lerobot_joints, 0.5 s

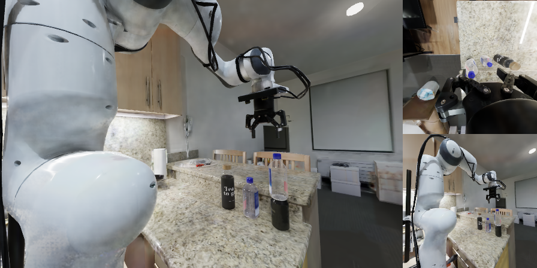R joints 17 -3 -24 -104 0 103 -6, 552 -71 371, 1 1 -100, 0 100 1, 87. Camera -14 -266 387, 72 70 2, 70 -71 -4
{"j1.pos": 17.0, "j2.pos": -2.9, "j3.pos": -24.4, "j4.pos": -103.6, "j5.pos": 0.1, "j6.pos": 102.7, "j7.pos": -6.0, "grip.pos": 100}

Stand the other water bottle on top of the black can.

{"j1.pos": 17.9, "j2.pos": -3.2, "j3.pos": -24.8, "j4.pos": -103.6, "j5.pos": -0.9, "j6.pos": 102.1, "j7.pos": -5.0, "grip.pos": 100}
